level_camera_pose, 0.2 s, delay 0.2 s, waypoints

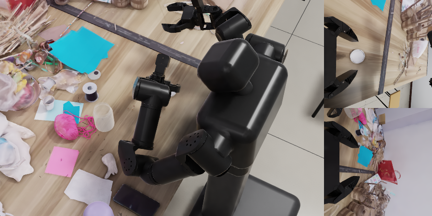R -1 1437 1384, -94 24 23, 23 -1 97, 94. L 18 1603 1168, 23 75 62, 94 0 -34, 94. Camera 1675, 0 84 55, 100 0 0
R500859596406524523523499597094 L504901542523575562594500466094

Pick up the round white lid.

L506905545523576561594500465094
